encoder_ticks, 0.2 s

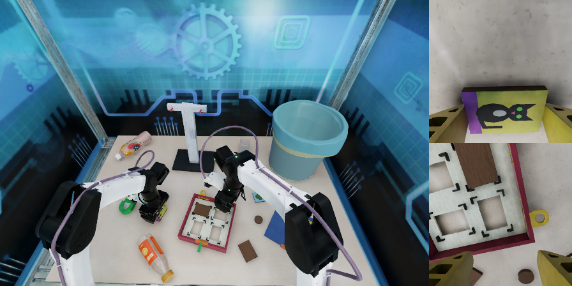R joints 31 111 92 -65 -5 -31, 329 -90 115, 5 15 -99, 89 -46 -2, 53. L joints -20 114 73 -49 0 -90, 330 185 13, 0 0 -100, 94 -34 -1, 61. Camera -42 -63 807, 69 3 -72, 2 -100 -1
2396,3309,3099,1313,1989,1695,53,1826,3343,2879,1492,2054,1020,61

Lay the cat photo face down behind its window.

2351,3192,2966,1447,1856,1707,60,1825,3297,2906,1445,2059,1021,20
